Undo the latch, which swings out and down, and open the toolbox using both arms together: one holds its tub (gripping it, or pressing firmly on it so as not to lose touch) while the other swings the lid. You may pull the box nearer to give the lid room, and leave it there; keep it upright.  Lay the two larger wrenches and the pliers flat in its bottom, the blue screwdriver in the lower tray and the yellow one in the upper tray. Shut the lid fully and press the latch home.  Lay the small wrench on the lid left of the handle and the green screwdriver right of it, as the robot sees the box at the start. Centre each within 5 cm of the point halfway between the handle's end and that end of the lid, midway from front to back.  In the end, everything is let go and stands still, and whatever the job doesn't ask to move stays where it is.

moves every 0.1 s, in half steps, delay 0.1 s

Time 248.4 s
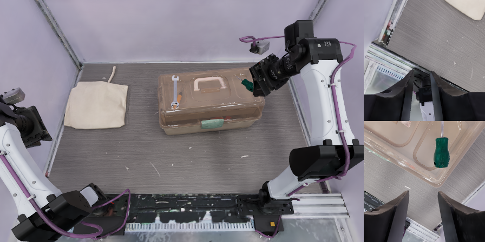C561 R562651363468585541579500561051 L387655320478589539587500550030

R499496502
R499496502
R500496500
R499496502
R499496502
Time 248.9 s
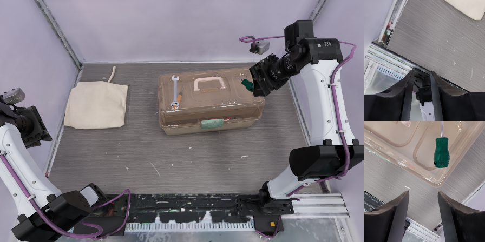C561 R562651363468585541579500561051 L387655320478589539587500550030

R500496500
hold
hold
hold
hold
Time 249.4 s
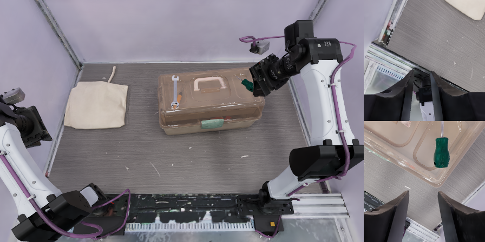C561 R562651363468585541579500561051 L387655320478589539587500550030

done
